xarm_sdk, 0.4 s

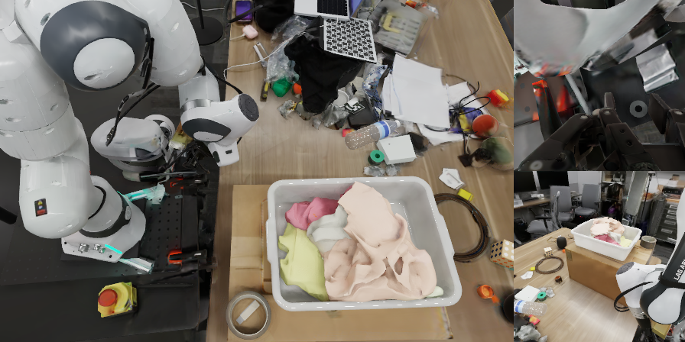R 175 216 113, -53 8 -84, 25 97 -6, 34. Camera 357 -295 1008, 3 46 -89, 100 -4 1
arm.set_servo_cartesian([175.1, 216.2, 112.6, -175.6, -32.4, 163.1])
arm.set_gripper_position(320)

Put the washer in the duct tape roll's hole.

arm.set_servo_cartesian([178.0, 224.7, 104.3, -176.8, -32.2, 163.3])
arm.set_gripper_position(0)
